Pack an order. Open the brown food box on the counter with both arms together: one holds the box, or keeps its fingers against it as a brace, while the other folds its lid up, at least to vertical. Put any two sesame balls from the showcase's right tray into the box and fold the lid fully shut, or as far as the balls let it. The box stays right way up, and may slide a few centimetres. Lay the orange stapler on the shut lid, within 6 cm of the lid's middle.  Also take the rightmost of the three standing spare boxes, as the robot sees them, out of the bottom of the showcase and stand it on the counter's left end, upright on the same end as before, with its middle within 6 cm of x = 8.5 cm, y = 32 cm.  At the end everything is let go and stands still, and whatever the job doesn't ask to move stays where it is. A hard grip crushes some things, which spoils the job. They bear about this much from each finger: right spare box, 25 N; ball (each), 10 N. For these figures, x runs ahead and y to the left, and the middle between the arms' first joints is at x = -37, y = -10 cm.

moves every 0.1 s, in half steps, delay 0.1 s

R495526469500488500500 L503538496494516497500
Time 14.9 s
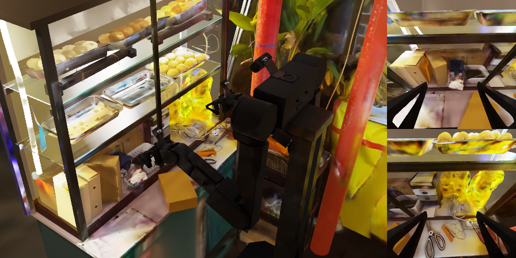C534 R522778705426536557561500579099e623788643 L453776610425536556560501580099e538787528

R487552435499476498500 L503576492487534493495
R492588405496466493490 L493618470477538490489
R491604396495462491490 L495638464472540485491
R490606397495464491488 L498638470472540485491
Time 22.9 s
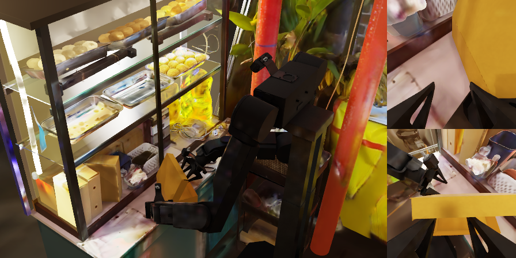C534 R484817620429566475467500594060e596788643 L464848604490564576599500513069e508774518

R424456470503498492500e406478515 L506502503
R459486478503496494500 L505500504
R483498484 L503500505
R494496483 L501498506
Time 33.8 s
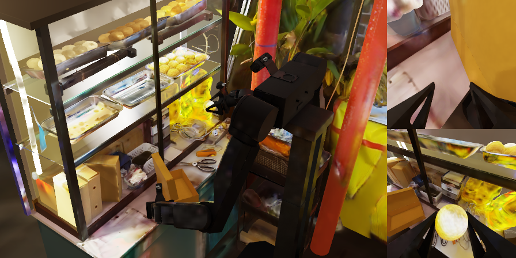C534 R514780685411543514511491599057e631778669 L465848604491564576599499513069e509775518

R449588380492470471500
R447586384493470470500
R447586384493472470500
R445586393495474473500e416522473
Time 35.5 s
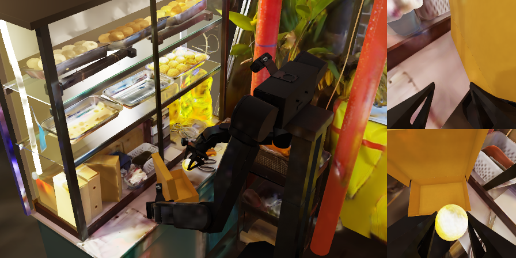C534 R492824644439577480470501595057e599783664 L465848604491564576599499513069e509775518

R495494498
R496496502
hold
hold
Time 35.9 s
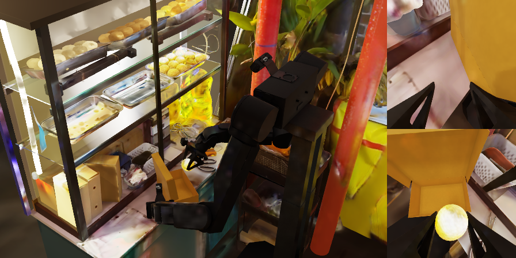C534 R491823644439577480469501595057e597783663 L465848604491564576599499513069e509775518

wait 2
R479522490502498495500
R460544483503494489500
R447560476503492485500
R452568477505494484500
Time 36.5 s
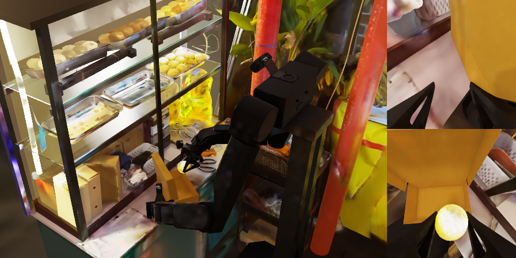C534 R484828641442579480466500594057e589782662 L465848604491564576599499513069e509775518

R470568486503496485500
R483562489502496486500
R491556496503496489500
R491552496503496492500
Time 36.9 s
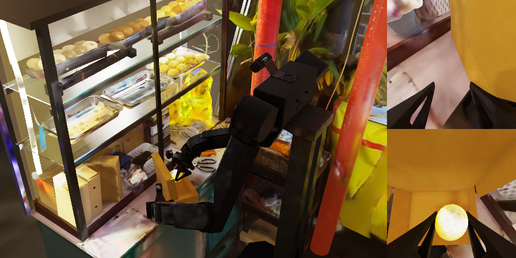C534 R477837639448583480464500593057e577779661 L465848604491564576599499513069e509775518

R495546494501496493500
R495544496502496490500
R500530500503498492500
R503518501
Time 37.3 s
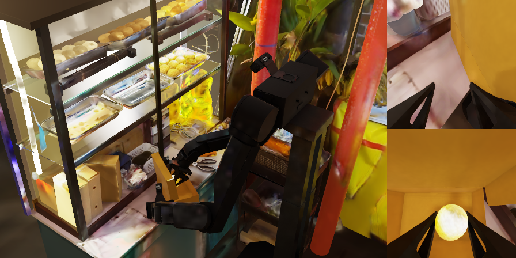C534 R475844638451585479461500592057e572777660 L465848604491564576599499513069e509775518

R507510501499500498514
R507510501499500498512
R505508502501500497507e498494510
R507508501e498494510
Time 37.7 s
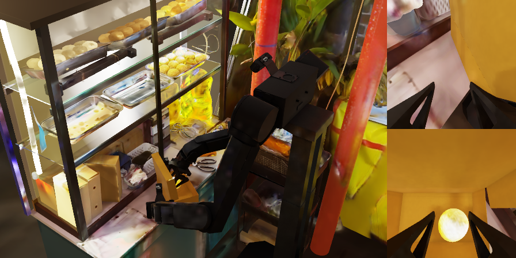C534 R475844637451585479461500592067e570776660 L465848604491564576599499513069e509775518

R505506502
R506506508
R506506508
R505504506
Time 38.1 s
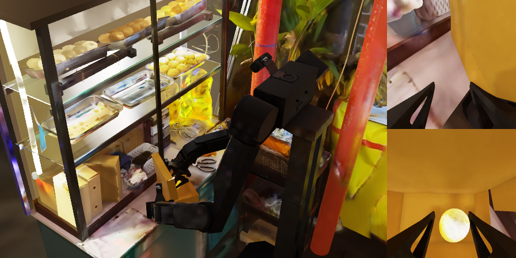C534 R475844637452585479460500592067e570776661 L465848604491564576599499513069e509775518

hold
hold
hold
hold
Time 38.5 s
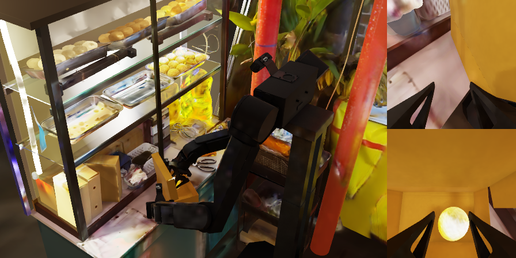C534 R475845637452585479461501592067e571776662 L465848604491564576599499513069e509775518

hold
R512466505497504504500
R523434510497506508500
R535404516496508518500
R545400513492508520500
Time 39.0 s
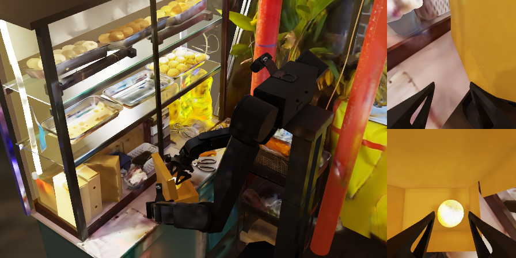C534 R480837641450585481464500593067e579778664 L465848604491564576599499513069e509775518

R549394524492508524500
R551394537495510525500
R551388559499520528500
R550382571500528531500
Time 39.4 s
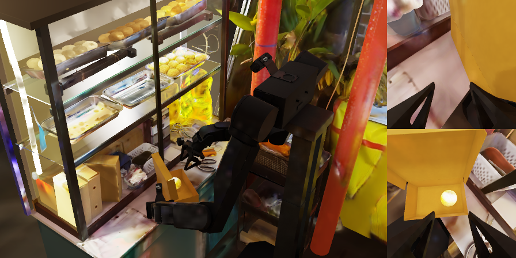C534 R491819649438576483473499596067e598781667 L465848604491564576599499513069e509775518

R549378578503530532500
R549380581503530532500
R548380583504530534500
R549382585505530531500
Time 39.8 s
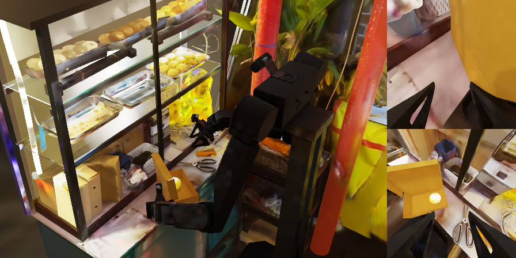C534 R500798666422563501496494600067e614781668 L465848604491564576599499513069e509775518

R551384586505530531500
R551382586505532531500
R556386586504532529495
R554386582505530531495
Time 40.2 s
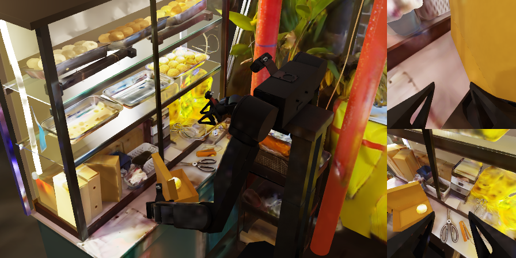C534 R509778684414546520519493598066e624780668 L465848604491564576599499513069e509775518

R554386587507532530500
R556388586506532529500
R545390592505534531500
R537392598509536534500
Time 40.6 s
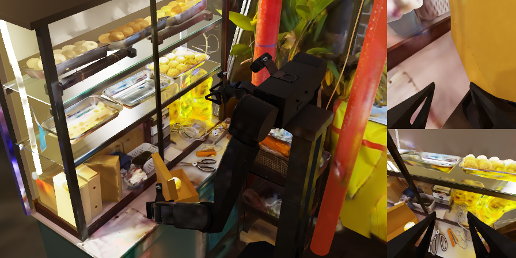C534 R519758702414529541542496591063e626779669 L465848604491564576599499513069e509775518

R501416598504528521500
R469434597497520508500
R439464595495512498500
R426498592491510491500
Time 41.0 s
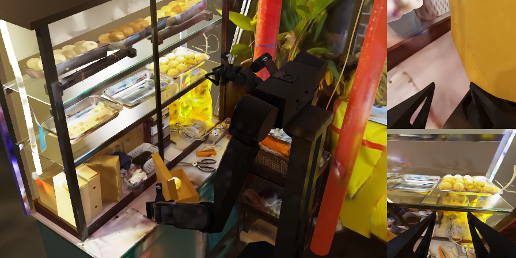C534 R515743720418520554555499584063e616777676 L465848604491564576599499513069e509775518

R421516582491508487500
R414520569490504489500
R433520553493504490500
R451518541494504492500
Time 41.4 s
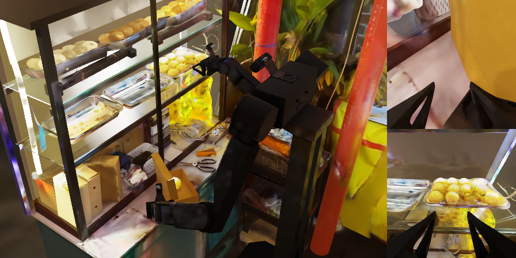C534 R501744735422529555558500582063e602772684 L465848604491564576599499513069e509775518

R475514517
R489508506
R496506497
R496504497
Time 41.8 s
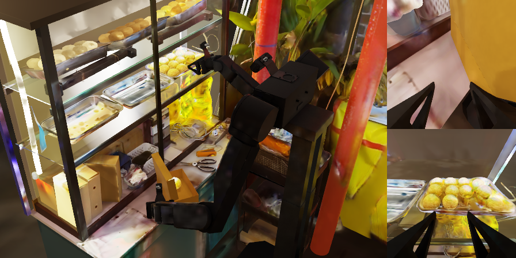C534 R498745737423531556558500581063e598770686 L465848604491564576599499513069e509775518

R495504496
R496504497
R496504497
hold
hold
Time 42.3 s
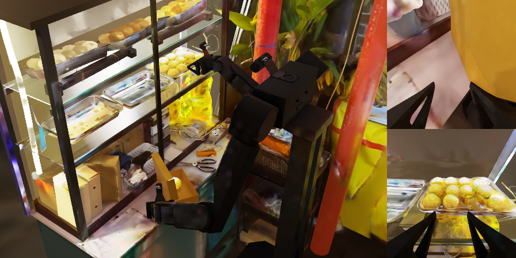C534 R498746737423531556559500581063e596769687 L465848604491564576599499513069e509775518

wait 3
R480504513491500487500
R458510524483500475500
R447500532479500473500
R455504530478500471500
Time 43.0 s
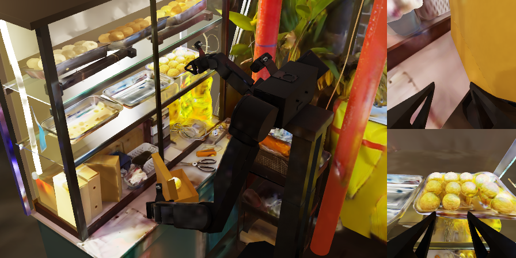C534 R492747740429547552559500581063e590764690 L465848604491564576599499513069e509775518

R466520526476500467500
R473524521476500467500
R476518515481500476500
R480516510485500483500
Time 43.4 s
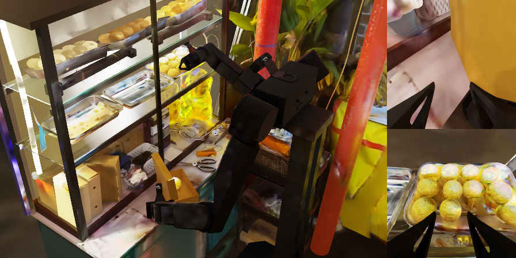C534 R487751745442568544559498581063e580755696 L465848604491564576599499513069e509775518

R486520507486500487500
R487520509487500489500
R488516506488498490500
R488514506490498489500
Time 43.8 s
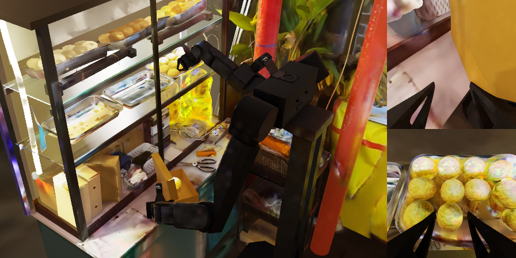C534 R485755747448576539559499581063e575751698 L465848604491564576599499513069e509775518

R493508504495500494500
R496502500
R496500497498500501495e506490511
R497500499498498501495e506488512
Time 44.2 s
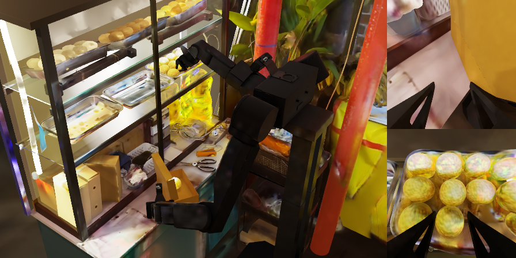C534 R483757747450579536560501580061e574749699 L465848604491564576599499513069e509775518

R500498500500496500495
R506498508498502501495
R505498506498502501495
R503498505500502500495
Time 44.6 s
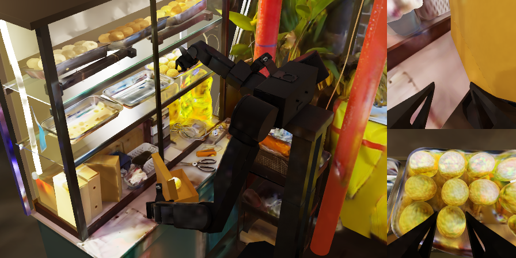C534 R483757746450579536558500582053e574748699 L465848604491564576599499513069e509775518

R503498505500502500495
R501498502500500500495
R500498500500500500495
R498498501500500500495
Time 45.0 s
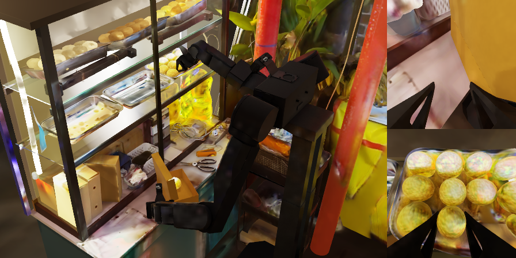C534 R484757747450579536559500581049e574748700 L465848604491564576599499513069e509775518

R497498499500500500495
R499498498500500500508
hold
hold
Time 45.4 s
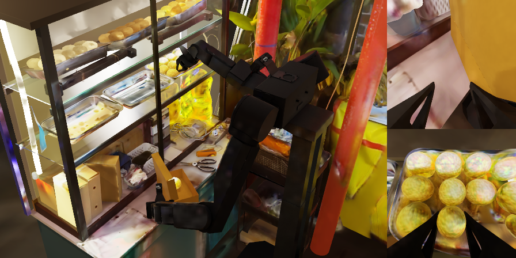C534 R483757747451579536559500581048e574747700 L465848604491564576599499513069e509775518

hold
R509478500510498515500
R520458503522498529500
R523460501529500539500
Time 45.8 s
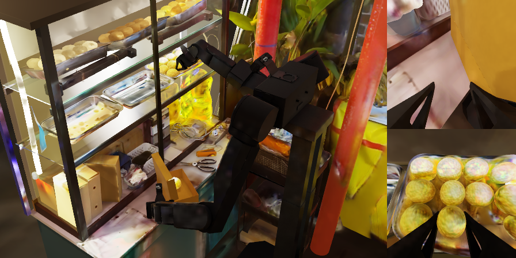C534 R483752747443571541558499582048e577750699 L465848604491564576599499513069e509775518

R519476502531502543500
R510480493531500543500
R510476493530500541500
R512474496530500541500
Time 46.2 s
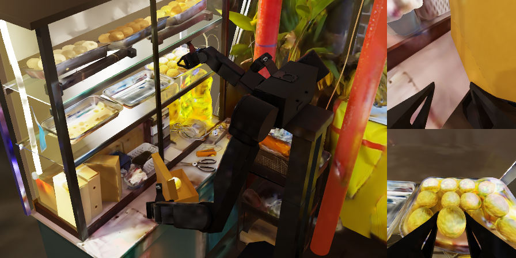C534 R484746748425539553558500581048e586759695 L465848604491564576599499513069e509775518

R512474496530502541500
R512478494530502541500
R511478490528500542500
R528484472521500532500
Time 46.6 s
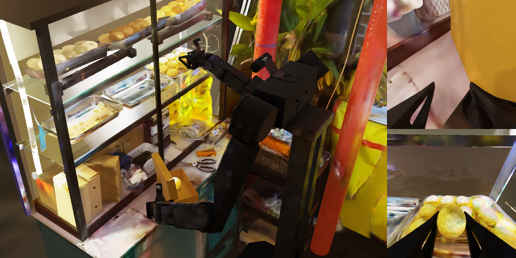C534 R486738748419500558558500581048e592766690 L465848604491564576599499513069e509775518

R550490463515502521500
R582492437508500512500
R606494423
R619486412
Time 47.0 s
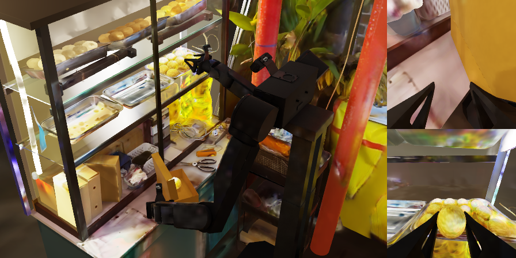C534 R498739737419491558558501582048e603773682 L465848604491564576599499513069e509775518

R621482412
R595502397502492495500
R574526381500486487500
R532558375497476477500
